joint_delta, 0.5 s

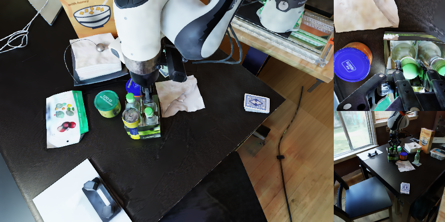R joints -11 35 -4 -99 4 136 30, 650 -174 157, 1 0 -100, 72 69 1, 26. Camera 892 80 731, -37 -28 -89, -60 80 0

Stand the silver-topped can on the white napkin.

R498481502525495458476544
